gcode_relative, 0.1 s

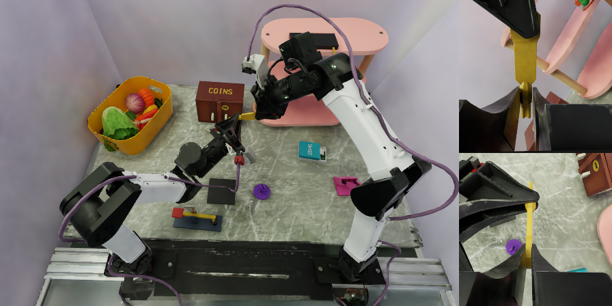R 338 -27 311, 26 66 -70, 93 -36 1, 6. L 353 27 269, 66 -69 28, -18 -51 -84, 13. Camera -144 44 846, 55 1 -83, 2 -100 1

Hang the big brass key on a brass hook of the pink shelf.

T1 G91 G1 X0.0 Y0.0 Z0.0 A0.0 B0.0 C0.0 S39.5
T2 G91 G1 X-0.3 Y0.3 Z1.2 A0.0 B0.0 C0.0 S0.0
